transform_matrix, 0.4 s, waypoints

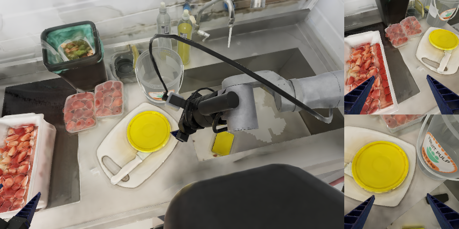R 388 -37 278, 32 47 -82, 84 -54 2, 102. L 243 409 392, 74 -33 -58, -40 -92 1, 103. Camera 143 36 917, 38 -9 -92, -22 -97 0
right matrix: 0.430 0.843 0.323 0.388 0.698 -0.537 0.474 -0.037 0.573 0.021 -0.819 0.278; gripper: 0.102
left matrix: 0.537 -0.402 0.741 0.243 -0.223 -0.915 -0.335 0.409 0.813 0.014 -0.582 0.392; gripper: 0.103

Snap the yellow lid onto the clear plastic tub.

right matrix: 0.418 0.866 0.275 0.344 0.677 -0.499 0.541 -0.011 0.606 -0.040 -0.795 0.250; gripper: 0.103
